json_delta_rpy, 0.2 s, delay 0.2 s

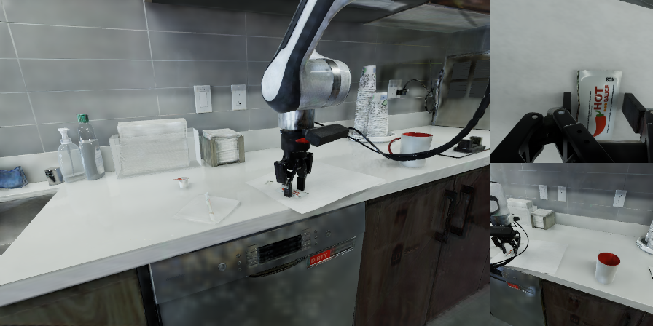R 524 66 14, 0 0 -100, -39 92 0, 56. Camera 9 390 270, 90 -32 -28, -35 -94 -4

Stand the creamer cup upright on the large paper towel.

{"arm": {"position": {"x": 0.1, "y": 0.3, "z": 8.2}, "grip": 0.64}}
